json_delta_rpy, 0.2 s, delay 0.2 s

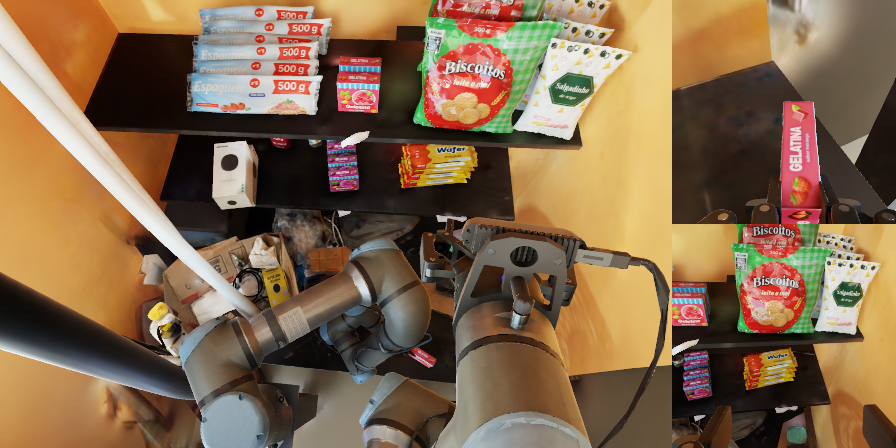R 273 -145 1024, 80 -17 -58, -13 -99 11, 88. L 226 -180 80, -34 -70 -63, -90 44 0, 25. Camera 82 0 1462, 39 8 -92, 9 -99 -5

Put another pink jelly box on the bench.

{"left": {"position": {"x": 6.7, "y": 7.8, "z": 30.7}, "grip": 0.41}}
